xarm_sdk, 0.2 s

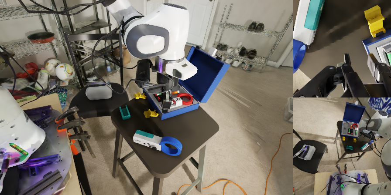R 511 -175 44, 1 -4 -100, 55 84 -3, 34. Camera 223 -494 441, 41 65 -64, 86 -52 3
arm.set_servo_cartesian([511.1, -175.3, 43.7, -178.3, 1.6, 146.8])
arm.set_gripper_position(331)

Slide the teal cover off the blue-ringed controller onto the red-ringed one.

arm.set_servo_cartesian([447.4, -200.0, 56.1, -179.7, 3.7, 129.6])
arm.set_gripper_position(624)
